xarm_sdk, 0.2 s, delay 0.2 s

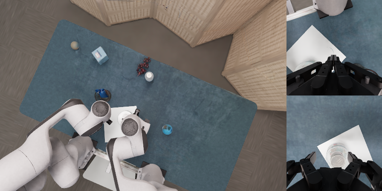R 304 -2 161, 0 0 -100, -100 1 0, 78. L 249 170 146, -23 9 -97, 35 94 0, 1. Camera 412 -11 1200, 5 1 -100, 39 -92 1
right.set_servo_cartesian([303.6, -1.7, 160.9, 179.7, -0.1, -90.7])
right.set_gripper_position(783)
left.set_servo_cartesian([248.7, 170.2, 145.7, -180.0, -14.4, 159.6])
left.set_gripper_position(13)

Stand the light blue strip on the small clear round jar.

right.set_servo_cartesian([323.3, -58.5, 154.6, 179.8, 0.1, -90.5])
right.set_gripper_position(785)
left.set_servo_cartesian([256.5, 113.0, 162.9, -180.0, -14.6, 159.8])
left.set_gripper_position(5)
